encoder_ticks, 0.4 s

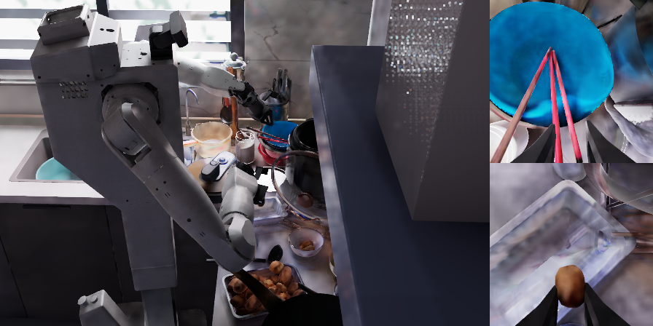R joints -42 -33 87 111 -75 -47 -44, 408 80 106, 37 32 -87, 79 -60 11, 21. L joints -11 72 -10 -117 113 19 -53, 500 442 236, 56 13 -82, 41 -90 13, 25. Camera 150 -1466 1356, 11 82 -56, 99 -13 0
1568,1667,3040,3308,1190,1509,1552,21,1920,2873,1937,715,3332,2268,1445,25

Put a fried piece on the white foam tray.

1536,1724,3089,3263,1177,1550,1524,20,1920,2873,1937,715,3332,2268,1445,26
